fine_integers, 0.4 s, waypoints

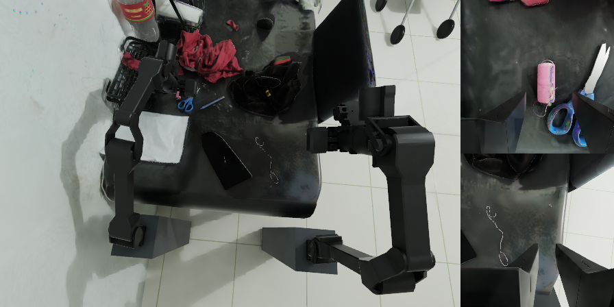R 299 -265 273, 41 5 -91, 12 -99 0, 16. L 541 239 53, 31 -1 -95, -4 -100 0, 42. Camera 50 -2 847, 31 1 -95, 8 -100 1
29943,-26533,27349,-30417,-1853,-6505,1574,54127,23925,5303,30943,-591,4987,4150

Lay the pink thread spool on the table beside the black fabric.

29958,-26531,27330,-30422,-1864,-6501,1588,55457,23780,1799,30940,-763,5076,3884
